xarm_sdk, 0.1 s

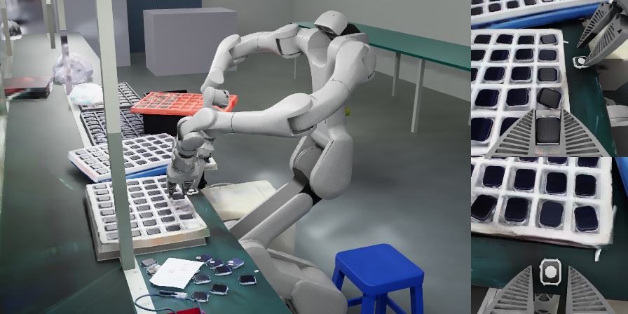R 446 -207 46, 30 2 -95, 9 -100 0, 52. L 543 -41 86, 0 -57 -82, -100 1 -1, 36. Camera 950 1690 861, -32 -88 -34, -94 34 0
right.set_servo_cartesian([445.6, -206.7, 46.5, 179.7, -17.5, 5.5])
right.set_gripper_position(367)
left.set_servo_cartesian([542.6, -40.6, 86.5, -179.2, -34.9, -91.0])
left.set_gripper_position(258)

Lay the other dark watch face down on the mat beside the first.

right.set_servo_cartesian([443.3, -205.6, 66.7, 180.2, -17.4, 5.3])
right.set_gripper_position(381)
left.set_servo_cartesian([536.2, -37.1, 103.2, -179.3, -35.3, -90.8])
left.set_gripper_position(240)
